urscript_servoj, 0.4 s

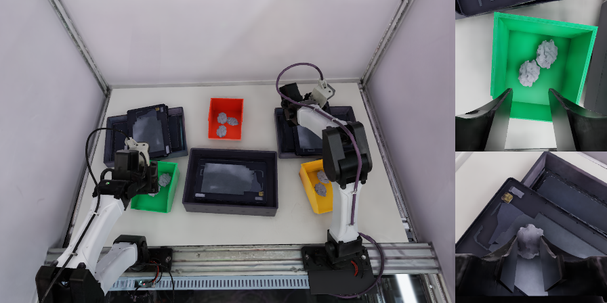R joints 14 121 89 -26 54 54, 500 -304 89, 51 -71 -49, -82 -57 -3, 30. L joints -5 53 34 -34 -3 -3, 229 292 92, 60 -1 -80, -1 -100 0, 51. Camera -174 -1 953, 52 3 -85, -1 -100 -3
servoj([0.2506, 2.1139, 1.5516, -0.4465, 0.9437, 0.9453]) # right
rq_move(166) # right
servoj([-0.0858, 0.9197, 0.5895, -0.6011, -0.0538, -0.0532]) # left
rq_move(103) # left

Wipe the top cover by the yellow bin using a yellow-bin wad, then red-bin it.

servoj([0.2998, 1.9147, 1.2733, -0.4545, 0.9633, 0.9957]) # right
rq_move(220) # right
servoj([-0.0843, 0.9197, 0.5895, -0.5998, -0.0593, -0.0534]) # left
rq_move(101) # left
